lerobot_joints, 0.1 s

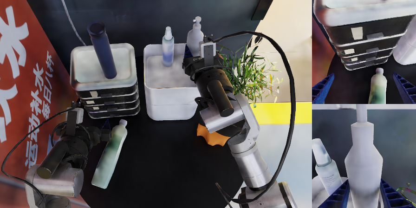R joints -46 -21 14 -92 -8 46 -69, 663 -111 350, 95 23 -20, 24 -97 1, 49. L joints -9 8 8 -137 14 84 91, 443 227 240, 80 -11 -59, -12 -99 2, 103. Camera 154 7 1059, 39 1 -92, 1 -100 0
{"right_j1.pos": -45.7, "right_j2.pos": -21.0, "right_j3.pos": 13.6, "right_j4.pos": -91.9, "right_j5.pos": -8.4, "right_j6.pos": 45.6, "right_j7.pos": -68.8, "right_grip.pos": 47, "left_j1.pos": -8.6, "left_j2.pos": 8.4, "left_j3.pos": 8.2, "left_j4.pos": -136.6, "left_j5.pos": 14.0, "left_j6.pos": 83.7, "left_j7.pos": 91.2, "left_grip.pos": 100}

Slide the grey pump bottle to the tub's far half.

{"right_j1.pos": -48.4, "right_j2.pos": -19.0, "right_j3.pos": 12.8, "right_j4.pos": -86.6, "right_j5.pos": -5.6, "right_j6.pos": 44.1, "right_j7.pos": -67.6, "right_grip.pos": 6, "left_j1.pos": -8.6, "left_j2.pos": 8.4, "left_j3.pos": 8.2, "left_j4.pos": -136.6, "left_j5.pos": 14.0, "left_j6.pos": 83.7, "left_j7.pos": 91.2, "left_grip.pos": 100}
